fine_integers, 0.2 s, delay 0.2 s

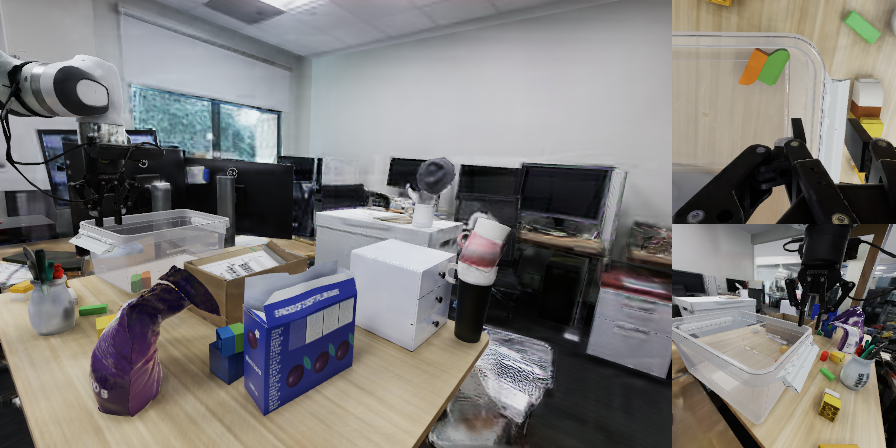R 438 269 180, -1 -1 -100, -100 -8 1, 36. Camera 143 -584 359, 80 56 -21, 59 -81 6
43800,26948,17972,22985,-21164,-39,3554

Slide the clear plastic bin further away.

43962,27180,15048,23045,-21354,14,0
